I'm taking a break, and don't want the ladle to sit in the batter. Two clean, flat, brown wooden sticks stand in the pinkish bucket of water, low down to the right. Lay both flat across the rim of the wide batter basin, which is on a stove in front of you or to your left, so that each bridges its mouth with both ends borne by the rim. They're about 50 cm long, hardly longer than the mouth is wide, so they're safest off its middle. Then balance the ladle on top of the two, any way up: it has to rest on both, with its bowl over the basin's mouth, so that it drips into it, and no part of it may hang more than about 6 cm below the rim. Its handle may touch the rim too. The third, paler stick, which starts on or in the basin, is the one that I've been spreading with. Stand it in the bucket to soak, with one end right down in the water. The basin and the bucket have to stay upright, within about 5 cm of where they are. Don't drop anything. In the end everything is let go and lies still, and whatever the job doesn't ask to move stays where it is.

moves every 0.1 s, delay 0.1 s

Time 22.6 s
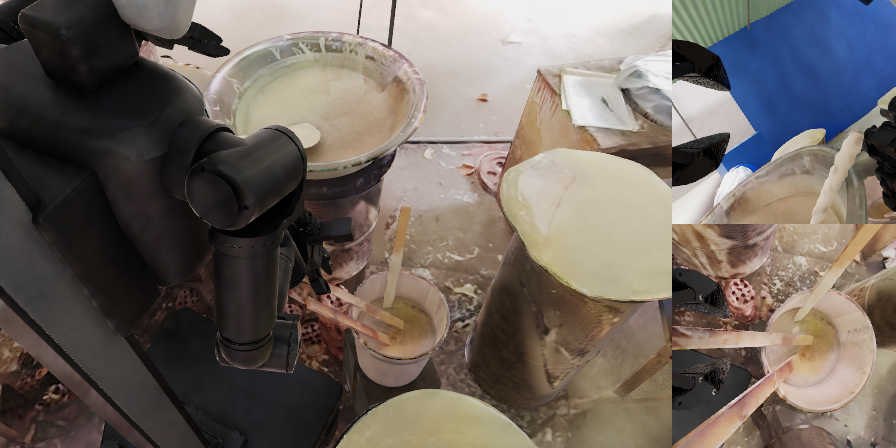C552 R496774417534594498493501400049e467682337 L443650483595510471508583555050e320639454

R504514499e513502507
R504506501e513502504
R501501501
hold
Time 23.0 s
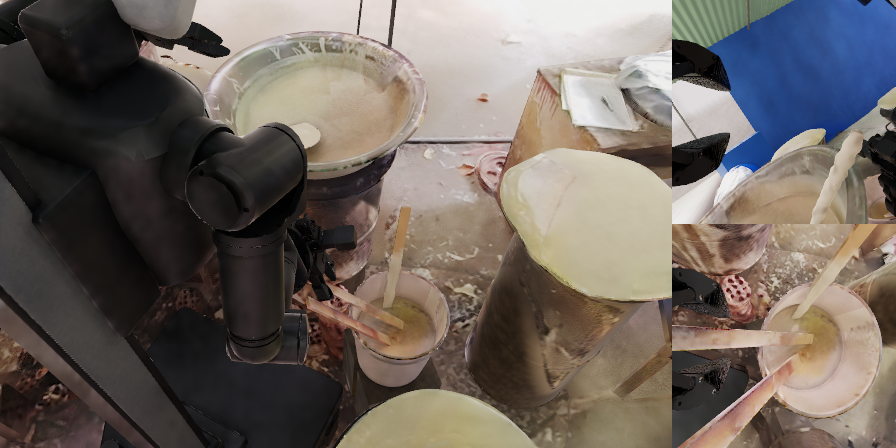C552 R498779417535594498492500400049e470683339 L443650483595510471508583555050e320639454

hold
hold
R500500500500500500460
R500500500500500500460
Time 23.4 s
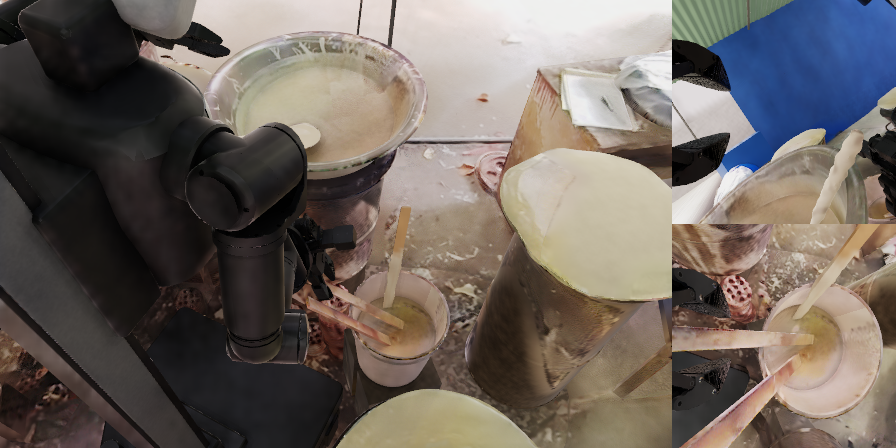C552 R497779417535594498493500400045e470683339 L443650483595510471508583555050e320639454

R500500500500500500461
R500500500500500500476
R500500500500500500476
R500500500500500500476
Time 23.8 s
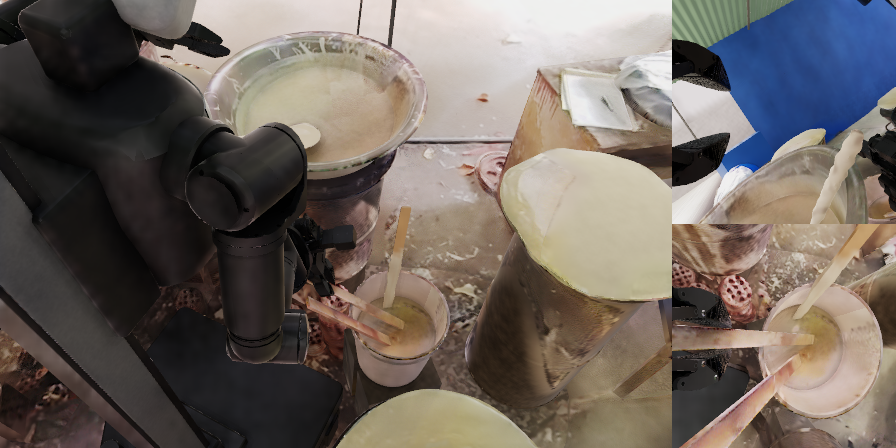C552 R497779417535594498493500400025e470683339 L443650483595510471508583555050e320639454

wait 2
R500493499501501500490
R500487497503502501490
R502476493506502502490
R502469489507503502490e518491468
R501461487508503503490e519487464
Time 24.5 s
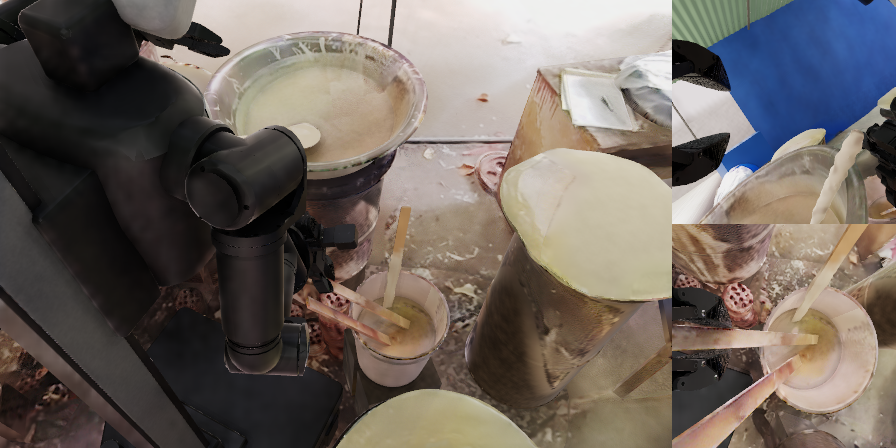C552 R498772415533594503489506401025e470681332 L443650483595510471508583555050e320639454

R497457488510501503490
R496449486511502503490
R495444483512501503490
R494440485512497500490
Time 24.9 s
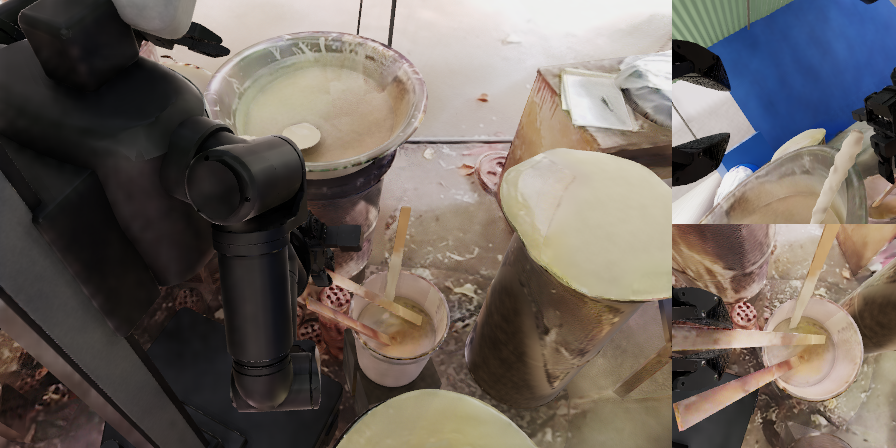C552 R496752411529594516486521403025e476674316 L443650483595510471508583555050e320639454

R492440486510493498490
R497445495508489494490
R503450502506486489490e509477478
R513455512504484485490e513487489
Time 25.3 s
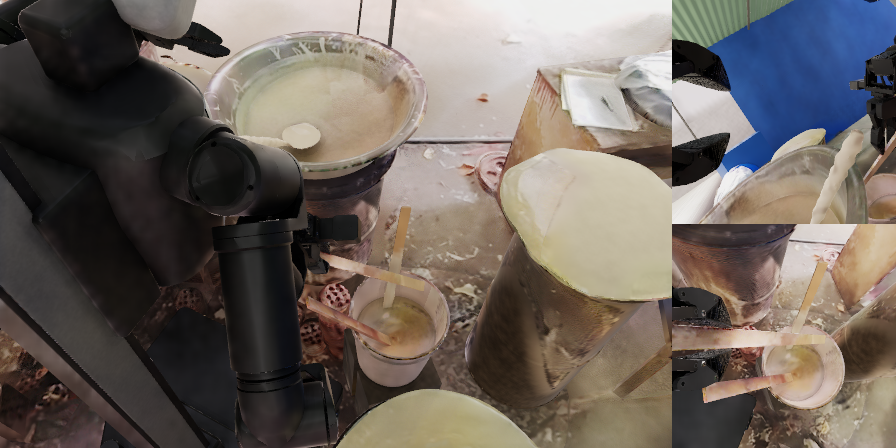C552 R495729408532589533500535406025e481662302 L443650483595510471508583555050e320639454

R522458518503484482490
R532459527504485480490
R536460532504485480490
R540459536505485480490
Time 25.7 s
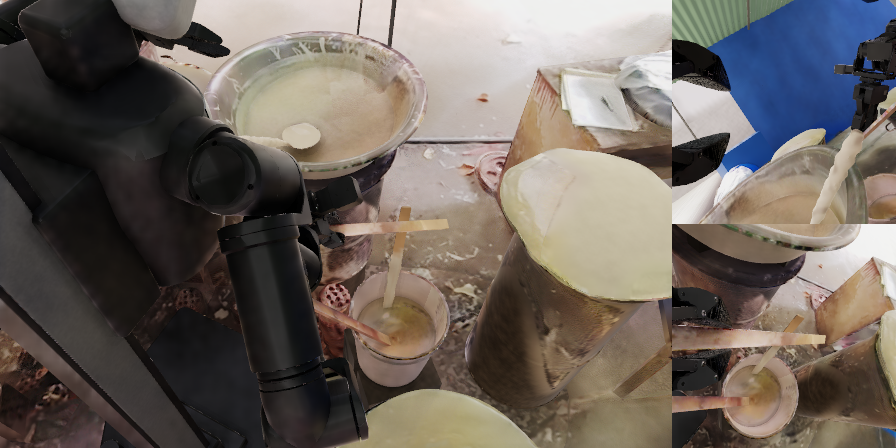C552 R504712416544578546531534411025e491659301 L443650483595510471508583555050e320639454

R541459538505486480490e534498515
R540460542505486481490e533498518
R540460545506485482490
R534465549505484483490
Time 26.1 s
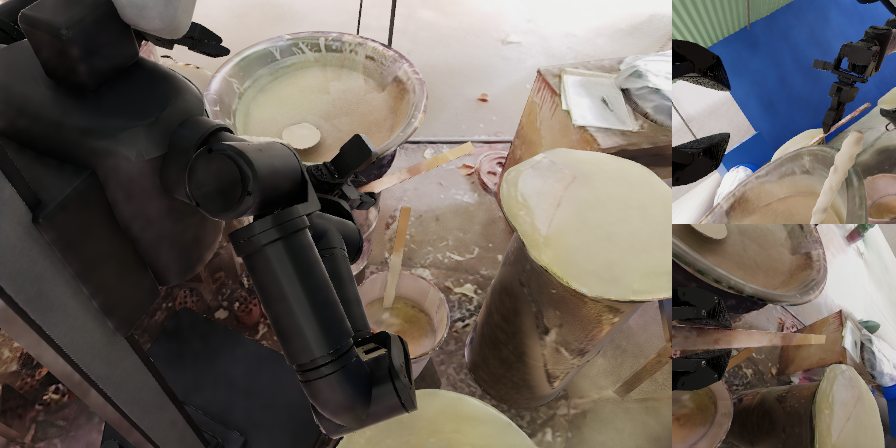C552 R519697432550561561559528424025e507658309 L443650483595510471508583555050e320639454

R527470550504483485490
R516479554503481488490
R509487556500480488490e525503537
R502497557498480489490e520508544
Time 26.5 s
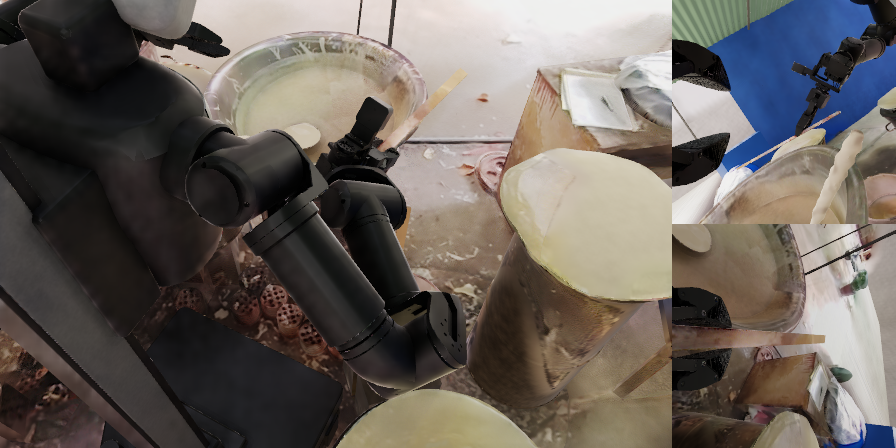C552 R526688453542550576582516445025e522655321 L443650483595510471508583555050e320639454

R500501558497480490490
R503502549497484491490
R507499541498488492490
R506500528499492495490
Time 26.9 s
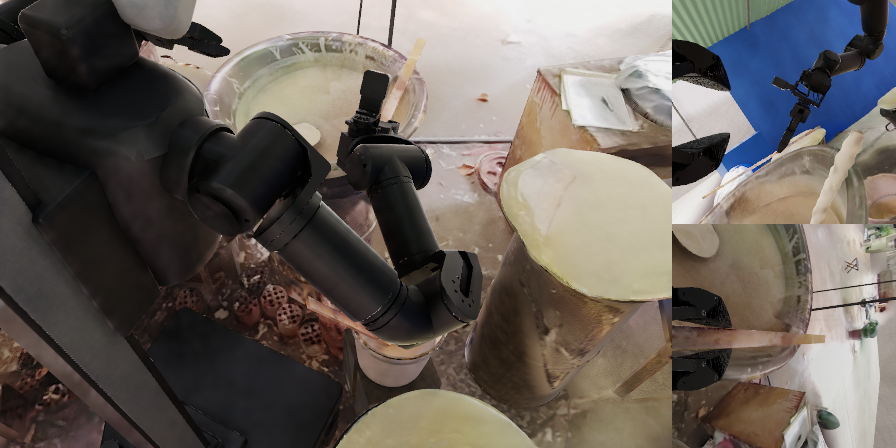C552 R526689474526549583595502469025e529656337 L443650483595510471508583555050e320639454

R506499518499496497490
R503500508
R501498503
hold
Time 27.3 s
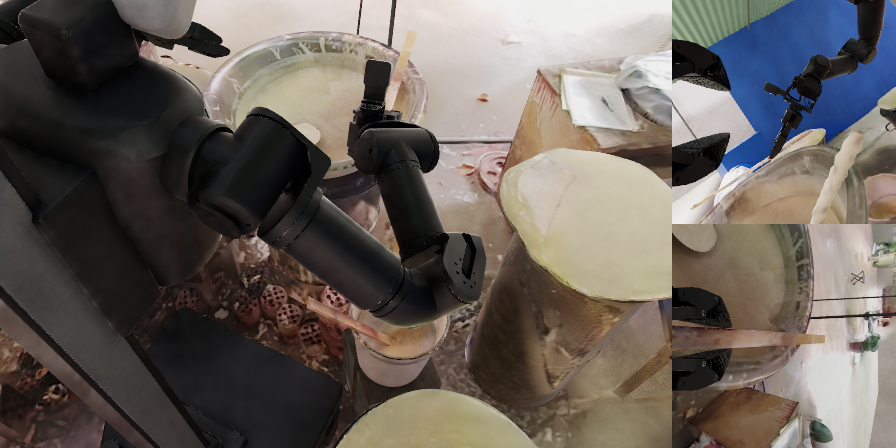C552 R527690480523550584597498474025e530656343 L443650483595510471508583555050e320639454

hold
R501505501
R501510501
R500517500
R499520500
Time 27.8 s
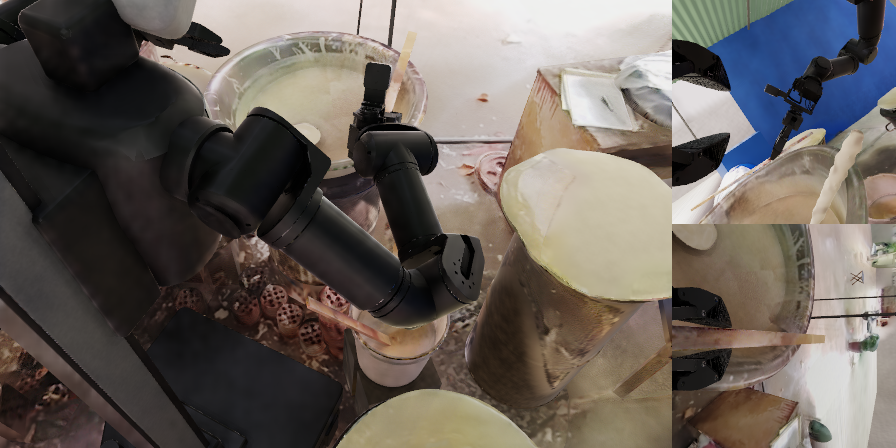C552 R527692481523549584597498474025e530657343 L443650483595510471508583555050e320639454

R499518500
R499514500
R500508500
R500504499
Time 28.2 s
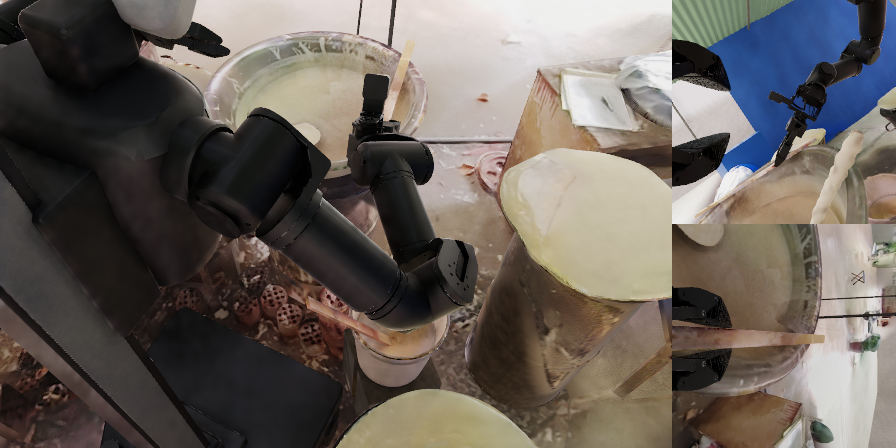C552 R527697481523549584597498474025e528659343 L443650483595510471508583555050e320639454

R500503499
R500503499
R500502499
R500502499
R500502499
R500502499
R500502499
R500502499
R500502499
R500502499500500500526
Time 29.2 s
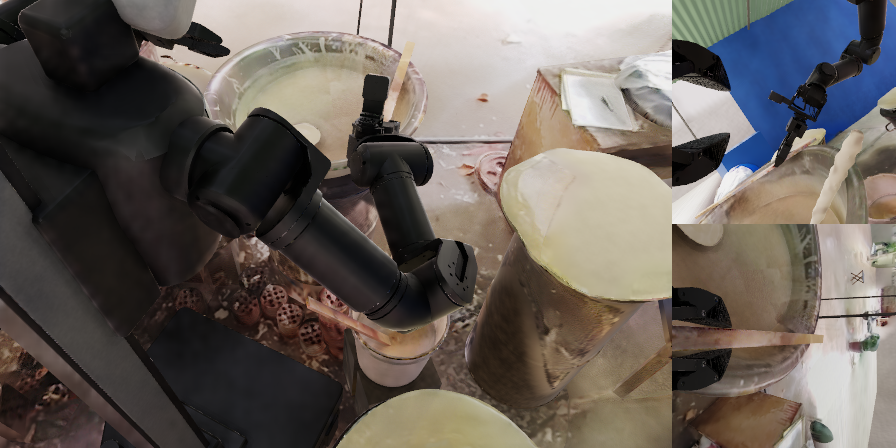C552 R527697481523549584597498474025e528659343 L443650483595510471508583555050e320639454

R500502499500500500526
R500501500500500500522
R500497501501500500509
R501497501
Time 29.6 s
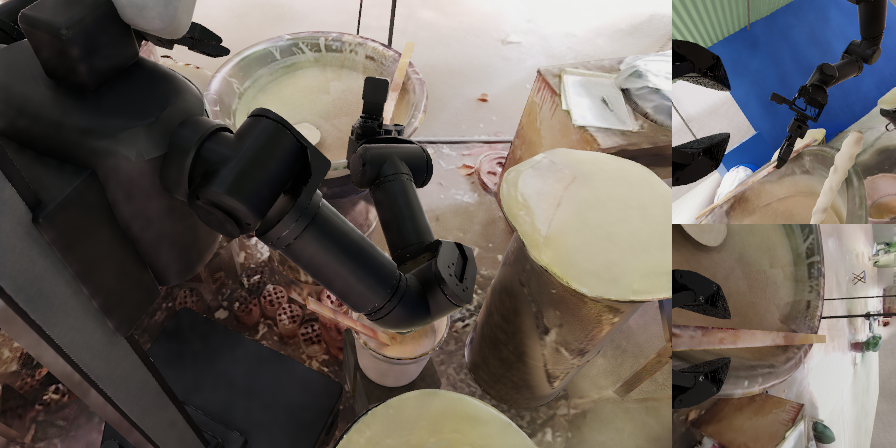C552 R527699480523550584597498474048e528659343 L443650483595510471508583555050e320639454

R501497501
R500498501
R500498501
R499494497
R498490493
R495483482499501500500
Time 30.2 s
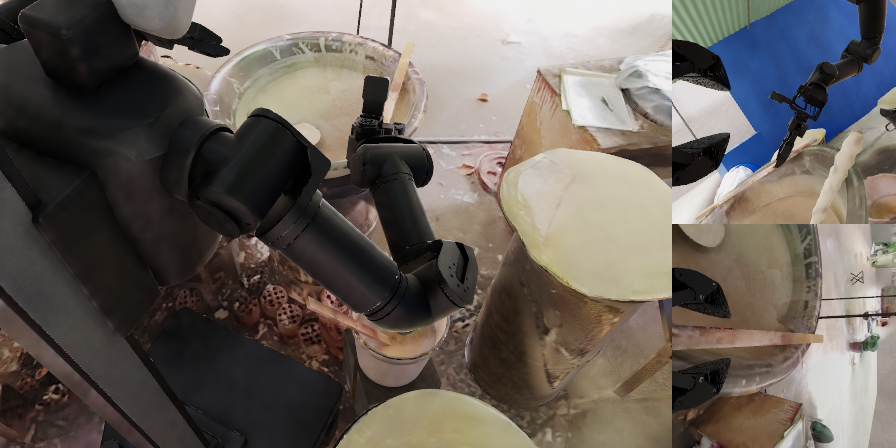C552 R527697480523549584597498474049e528658341 L443650483595510471508583555050e320639454

R493478474498502501500
R489473464498504502500
R487472455497506502500
R483479449495507504500
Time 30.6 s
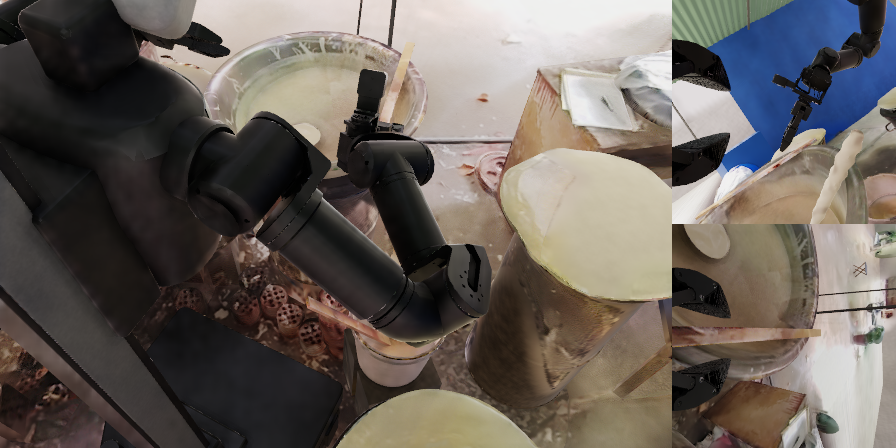C552 R524687467527552581595499469049e531652334 L443650483595510471508583555050e320639454

R482486446493508506500e496486470
R482500448491509507500e490496474
R483508452491511508500
R483523455490511510500
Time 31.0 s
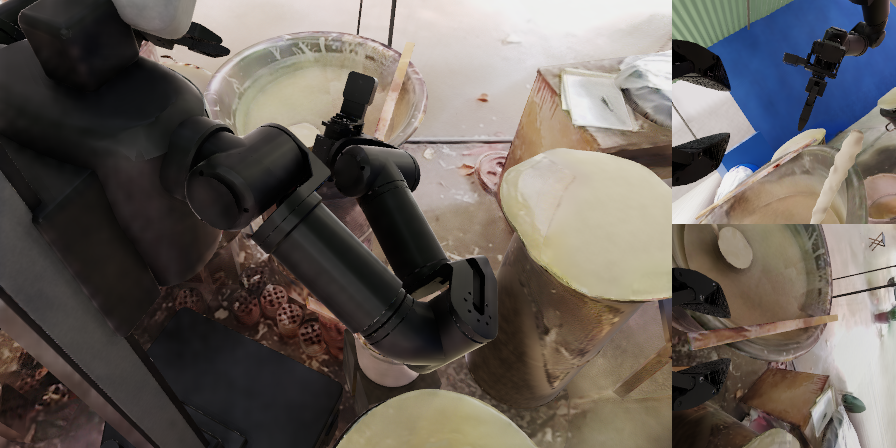C552 R517683446533563571590503456049e530647323 L443650483595510471508583555050e320639454

R484533458489511512500
R486546462488511513500
R488552467488511513500
R491559469489512512500
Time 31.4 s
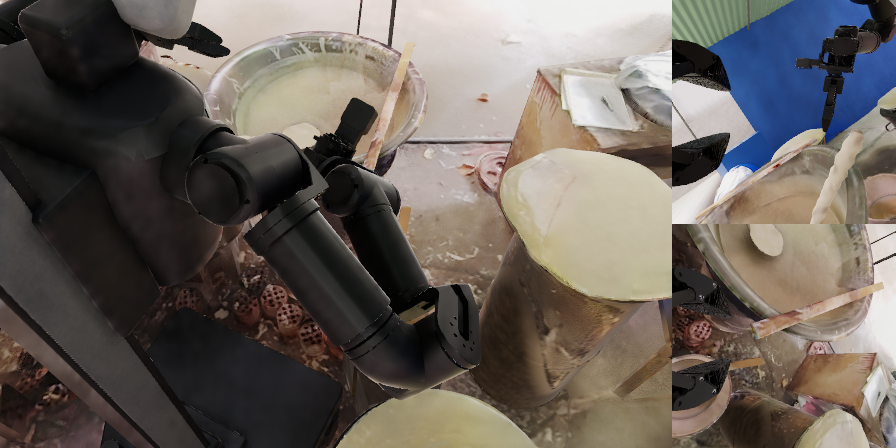C552 R512698430531578555580510441049e523650316 L443650483595510471508583555050e320639454

R492560472490513512500
R492562471491514511500
R494561472492514509500
R493561470492515509500
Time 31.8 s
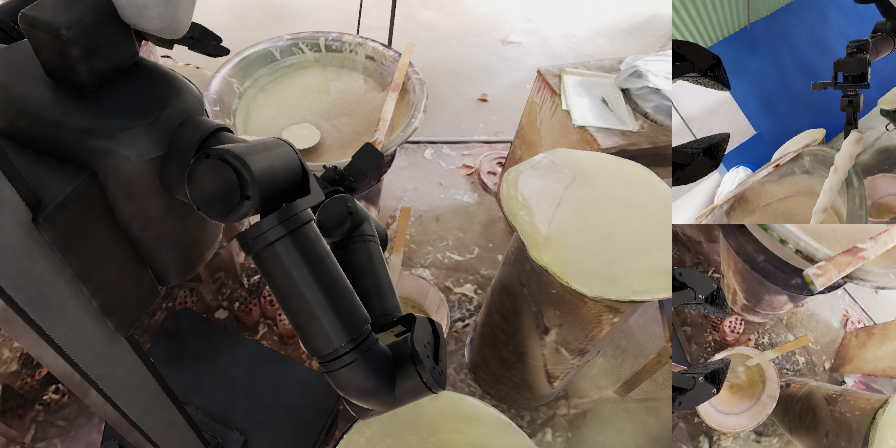C552 R510721419528588539565513425049e512656311 L443650483595510471508583555050e320639454

R494560470493517507500
R493560469493518506500e457521496
R491559468492519505500e454521499
R492554471492519504500
